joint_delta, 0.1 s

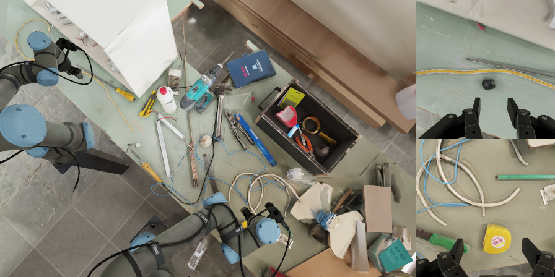R joints -107 -88 -123 -61 90 -8, 354 -555 127, -1 -1 -100, -17 -99 1, 87. L joints -35 -83 -139 -50 92 33, 298 509 71, 0 0 -100, 37 -93 0, 45. Camera 324 -338 1374, 13 12 -98, 68 -74 0

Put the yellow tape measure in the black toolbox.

R460519440540503463501 L500500500500500500499
